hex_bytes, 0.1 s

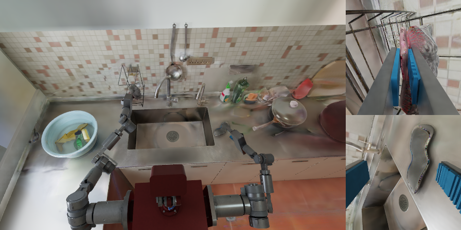R 410 1117 610, -24 50 83, 46 81 -36, 74. L -294 1016 835, -3 44 90, 13 -89 44, 8. Camera 1413, 1 83 56, 100 -1 0

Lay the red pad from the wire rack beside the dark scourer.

80080080080080080000080A8167FE800800800FFF
